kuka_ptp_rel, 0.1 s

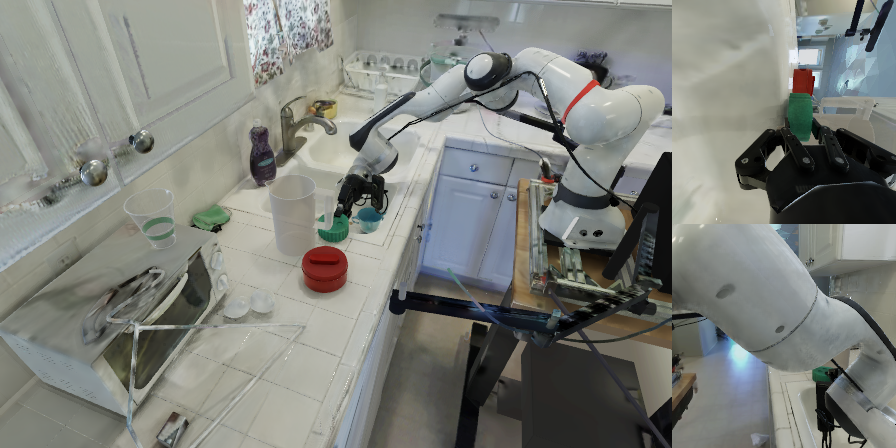R joints -42 81 40 -80 36 114 -48, 638 121 26, 3 98 -17, 0 17 99, 42. Camera 321 1041 780, 26 -74 -62, -94 -33 0

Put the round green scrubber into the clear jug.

PTP_REL {A1 -0.10, A2 -0.23, A3 0.05, A4 -0.26, A5 0.08, A6 0.02, A7 0.04}
GRIP(1.7)
